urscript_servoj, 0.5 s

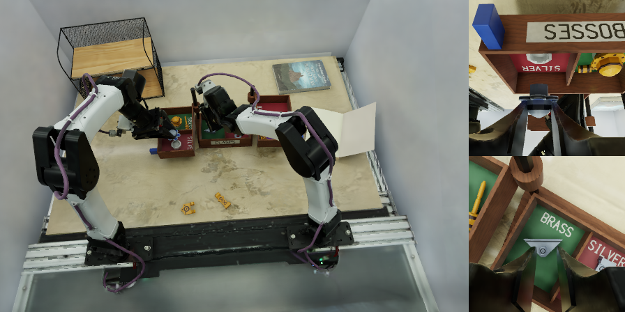R joints 38 115 77 -3 8 6, 418 5 75, 65 36 -67, 48 -88 0, 26. L joints -12 106 87 -67 18 -102, 340 142 133, -2 -32 -95, 100 -3 -1, 27. Camera -166 -35 902, 47 -3 -88, -8 -100 -1
servoj([0.6718, 2.0049, 1.3447, -0.0555, 0.1346, 0.0986]) # right
rq_move(181) # right
servoj([-0.2155, 1.8555, 1.5167, -1.1627, 0.3096, -1.7750]) # left
rq_move(176) # left

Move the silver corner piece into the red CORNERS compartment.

servoj([0.6718, 2.0049, 1.3447, -0.0555, 0.1336, 0.0986]) # right
servoj([-0.2222, 1.8664, 1.4536, -1.0908, 0.3077, -1.7816]) # left
rq_move(254) # left
